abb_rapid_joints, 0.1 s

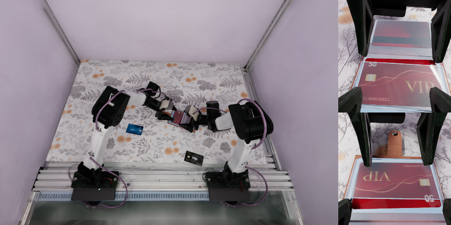R joints 13 110 33 32 -46 -40, 325 -113 19, 33 80 -50, 94 -35 6, 87. L joints -29 136 86 -15 61 63, 349 -54 21, -24 -87 -43, -96 27 0, 66. Camera -110 4 850, 49 -4 -87, 0 -100 4
T_ROB_R: MoveAbsJ [12.5,109.9,33.0,31.5,-46.4,-40.0], vmax, fine, tool0;
T_ROB_R: g_MoveTo 87.3;
T_ROB_L: MoveAbsJ [-29.1,136.4,85.9,-14.7,61.4,62.6], vmax, fine, tool0;
T_ROB_L: g_MoveTo 65.6;

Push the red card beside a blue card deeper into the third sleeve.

T_ROB_R: MoveAbsJ [12.2,110.5,34.5,29.0,-47.2,-39.5], vmax, fine, tool0;
T_ROB_R: g_MoveTo 87.1;
T_ROB_L: MoveAbsJ [-29.1,136.7,85.4,-14.6,59.3,62.3], vmax, fine, tool0;
T_ROB_L: g_MoveTo 65.2;
